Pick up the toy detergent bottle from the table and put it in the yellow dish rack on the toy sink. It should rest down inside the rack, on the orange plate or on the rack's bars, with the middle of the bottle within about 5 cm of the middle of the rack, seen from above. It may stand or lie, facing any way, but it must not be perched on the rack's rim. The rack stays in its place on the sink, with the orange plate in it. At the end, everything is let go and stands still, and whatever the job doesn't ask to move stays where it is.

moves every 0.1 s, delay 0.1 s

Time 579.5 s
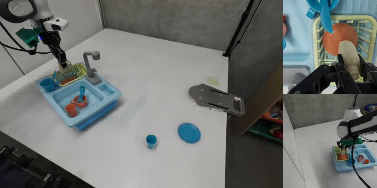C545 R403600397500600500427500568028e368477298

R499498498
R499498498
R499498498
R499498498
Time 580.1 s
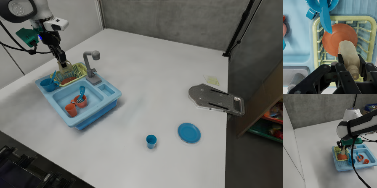C545 R403600397499600500427500568028e368477298

R500498499
R500498499
R500498499
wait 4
R498505498
R498511498
R497523497
R497534495
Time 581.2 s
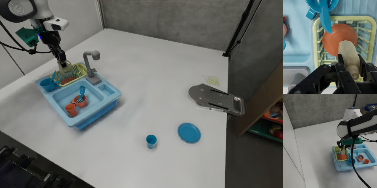C545 R402600397499600500427499569028e368477298

R499541496
R503544498
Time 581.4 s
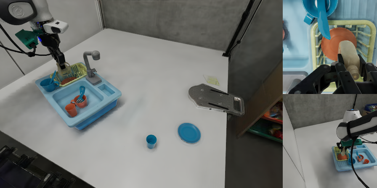C545 R401603395497600499428499569028e367478298

R506539502502498498490
R507534504503498498490
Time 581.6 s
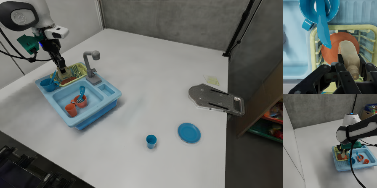C545 R400608394497600497428500570028e367480299

R507525507503498498490
R506519508503497498490
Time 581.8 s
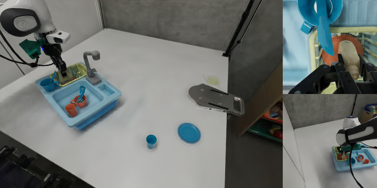C545 R400612393497600497429500570028e367483301

R506514509503497498490
R505511509503497498490
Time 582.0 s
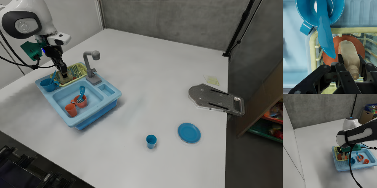C545 R400613393498600497429500570028e367483301

R505510509503497498490
R506510509503497498490
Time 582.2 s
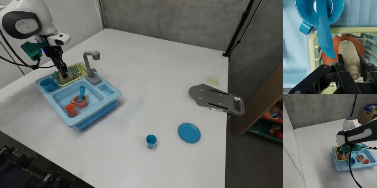C545 R400613393498600497428500570028e367483301

R506511508503498498490
R506511508503498498490
R505510506503498498490
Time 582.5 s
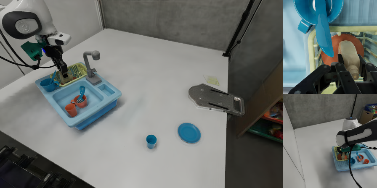C545 R401614394498600498428500569028e367484301

R504507504
R502504503
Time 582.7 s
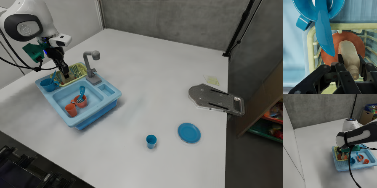C545 R402616395499600500427500569028e367485302

R500500502
R499498501
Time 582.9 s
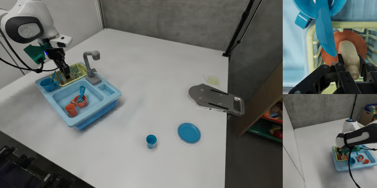C545 R402617395500600500427500568028e367486302

R499497500
R499498499
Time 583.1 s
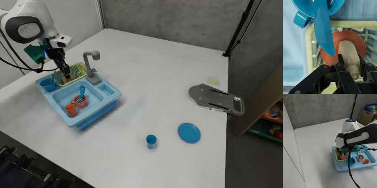C545 R402616396500600500427500568028e367486302

R500498498
R500498498
R500498498
R499498498
R499498498
R499498498
R499498498
R499498498
R499498498
R499498498
R500499498
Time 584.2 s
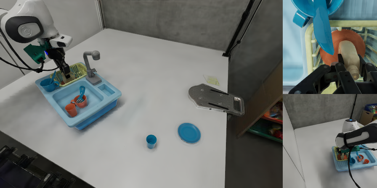C545 R402616396500600501427499568028e367486302

R500500497
R500500497
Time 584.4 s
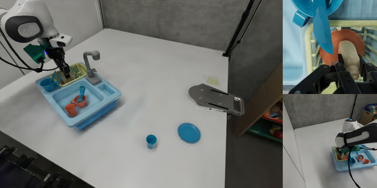C545 R402616396499600501427499568028e367486302

R500500498
R499500499499500500530
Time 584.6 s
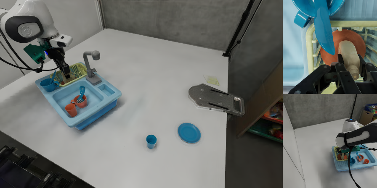C545 R402616395499600500427499569028e367485302

R499500499499500500530
R499500500499500500530
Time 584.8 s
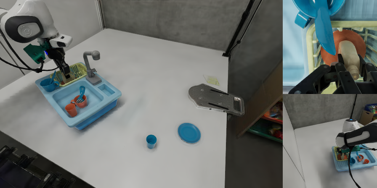C545 R402616395499600500427499569037e367485302

R499500500499500500521
R499500500499500500512
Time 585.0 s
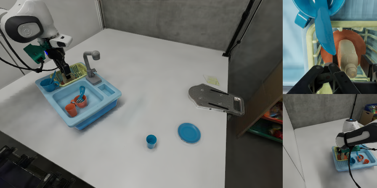C545 R402616395499600500427499569054e367485302

hold
hold
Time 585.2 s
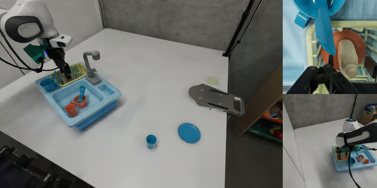C545 R402616395499600500427499569058e367485302

hold
hold
hold
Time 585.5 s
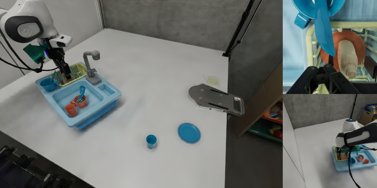C545 R402616395499600500427499568058e367485302

hold
hold
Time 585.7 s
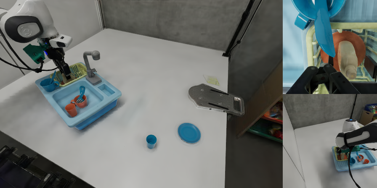C545 R401616395499600500427499568058e367485302

hold
R502493501
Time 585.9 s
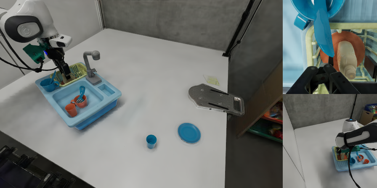C545 R401616395499600500427499568058e367485302

R502485500
R502465500
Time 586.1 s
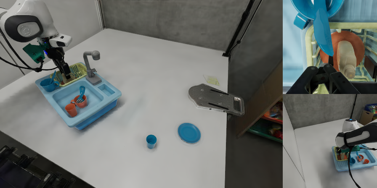C545 R402615396499600500427500568058e367485302

R501447499
R499438498
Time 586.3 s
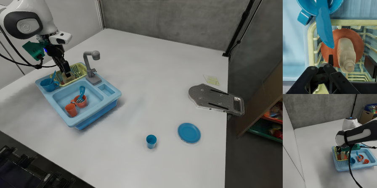C545 R403609397500600499426500568058e367482300

R498437495
R497452492e507466479
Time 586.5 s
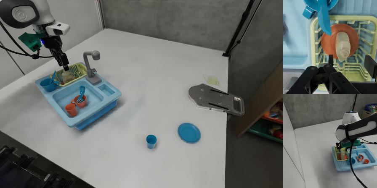C545 R403599398500600500426500567058e367478298

R498468489e506473484
R498485489
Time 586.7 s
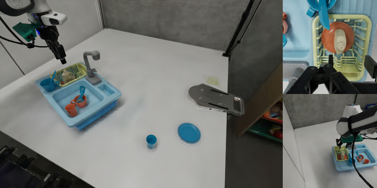C545 R402592398499600500426499567058e368474296

R498496490
R499501492
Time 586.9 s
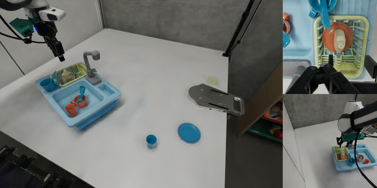C545 R402590397499600500426499568058e369472295

R498503493
R498502494
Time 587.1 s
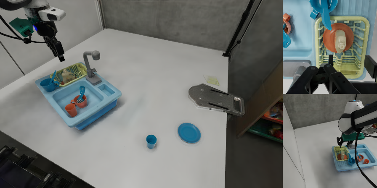C545 R403591396499600500427500568058e369472295

R498501496
R499500498
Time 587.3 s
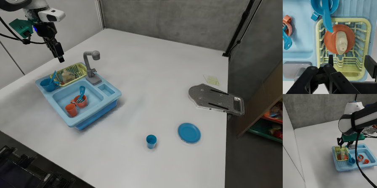C545 R402591395499600499427500568058e369472294

hold
R501498501
